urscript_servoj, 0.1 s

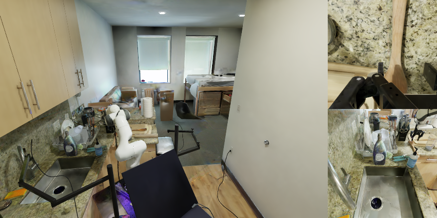R joints -4 41 -12 -76 9 116 13, 713 -163 261, -1 0 -100, 53 85 0, 63. Camera -927 480 1156, 70 -62 -34, -66 -75 0
servoj([-0.0706, 0.7143, -0.2121, -1.3344, 0.1586, 2.0227, 0.2299])
rq_move(74)

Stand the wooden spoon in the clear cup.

servoj([-0.0661, 0.7319, -0.2045, -1.4235, 0.1661, 2.1337, 0.2320])
rq_move(76)
